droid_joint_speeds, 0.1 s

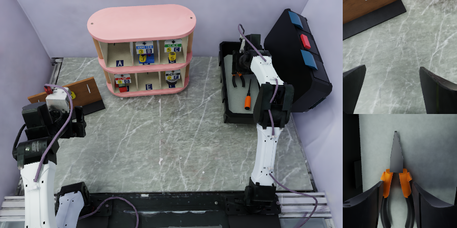R joints -3 137 119 -36 -1 -1, 589 -331 76, 62 -1 -79, -3 -100 -1, 40. L joints 13 42 50 -48 13 10, 233 325 224, 81 -4 -59, -5 -100 0, 76. Camera -185 13 961, 52 -3 -85, -2 -100 2

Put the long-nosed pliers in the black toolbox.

[0.01, -0.02, -0.04, 0.01, 0.01, 0.01, 1.00, 0.00, 0.00, 0.00, 0.00, 0.00, 0.00, 0.12]
